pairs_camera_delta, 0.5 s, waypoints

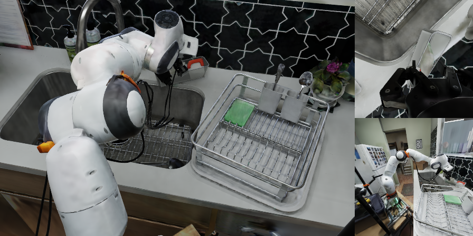R -8 -197 1207, 6 26 96, -58 -78 24, 58. Camera 848, 0 -68 -73

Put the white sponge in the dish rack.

position x=+0 y=-1 z=-2 rotation rx=+0.1 ry=-0.1 rz=-0.1 grip=-1
